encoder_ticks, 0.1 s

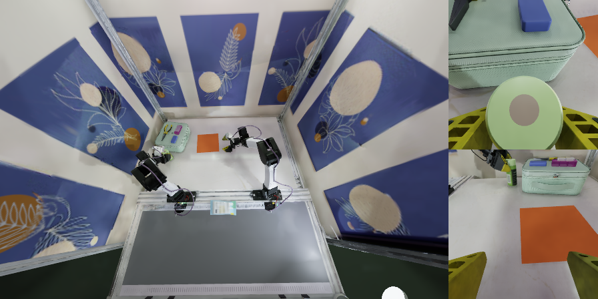R joints 21 117 69 6 -62 -38, 380 -2 94, 0 95 -32, 100 -1 -2, 84. L joints 46 89 41 -9 47 46, 317 452 72, 77 -25 -58, -27 -96 5, 50. Camera -166 -16 942, 51 1 -86, -2 -100 -2
2289,3381,2830,2121,1338,1619,84,2572,3064,2514,1942,2580,2577,50

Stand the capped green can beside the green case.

2289,3381,2830,2121,1338,1619,85,2573,3057,2499,1970,2569,2573,9
